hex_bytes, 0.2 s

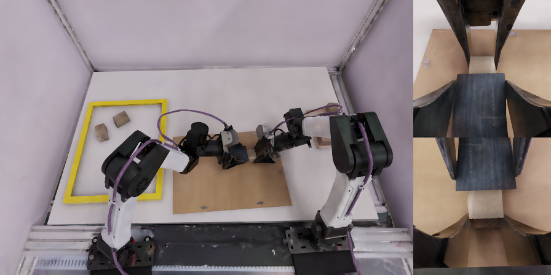R 159 835 414, -88 46 -9, -10 0 100, 38. L 103 802 410, 97 22 11, 11 2 -99, 65. Camera 856, -2 86 51, 100 3 0

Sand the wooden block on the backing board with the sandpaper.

804803804800800800FFF83A8098DC7CF80C832B98
